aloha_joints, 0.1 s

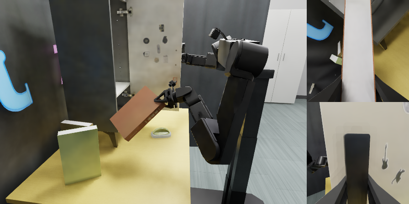R joints 28 66 -34 -88 -85 78 7, 280 -400 524, 44 88 16, 90 -45 0, 29. L joints 13 -16 -56 125 -35 3 -76, 354 31 347, 94 -8 -34, -31 -62 -72, 40. Camera 242 985 698, 13 -93 -34, -99 -14 0
[0.222, -0.279, -0.975, 2.187, -0.613, 0.058, -1.318, 0.40, 0.485, 1.147, -0.597, -1.534, -1.482, 1.368, 0.127, 0.29]

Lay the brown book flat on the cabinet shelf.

[0.197, -0.260, -1.065, 2.240, -0.698, 0.001, -1.314, 0.35, 0.493, 1.146, -0.596, -1.542, -1.485, 1.387, 0.128, 0.23]
